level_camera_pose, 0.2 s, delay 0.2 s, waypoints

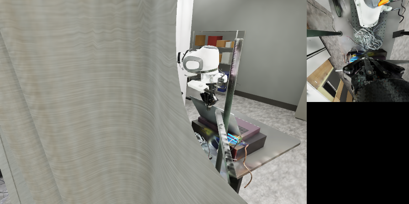R 320 398 877, 11 99 5, -38 0 93, 0. Camera 728, 0 38 93, 100 0 0
R580599469511599505462500593000

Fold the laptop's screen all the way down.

R580601470513599505461500592000
